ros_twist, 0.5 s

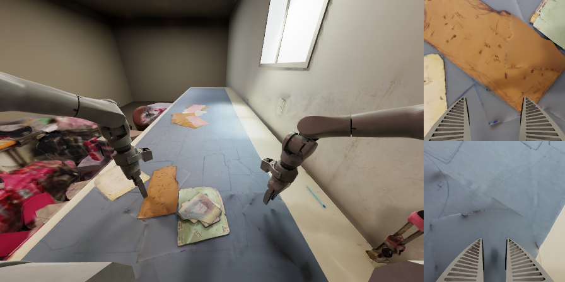R 288 -255 47, 9 3 -99, 52 -86 2, 39. L 321 376 81, 0 -1 -100, -69 -72 0, 94. Base. Camera -120 25 611, 87 0 -50, 0 -100 0

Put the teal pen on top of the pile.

right_twist: {linear: {x: 0.030, y: -0.140, z: -0.001}, angular: {x: 0.02, y: -0.06, z: -0.23}}
right_gripper: {position: 0.027}
left_twist: {linear: {x: 0.000, y: 0.000, z: 0.000}, angular: {x: 0.00, y: 0.00, z: 0.00}}
left_gripper: {position: 0.096}
cmd_vel: {linear: {x: 0.000, y: 0.000}, angular: {z: 0.000}}
